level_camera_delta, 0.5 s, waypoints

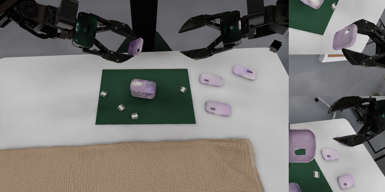R -36 382 366, 86 50 10, -18 49 -85, 46. L 109 390 395, -88 46 16, -7 -45 89, 60. Camera 559, 0 88 47, 100 1 0

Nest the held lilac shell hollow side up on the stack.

R486549466482483563490 L593547480472527445501
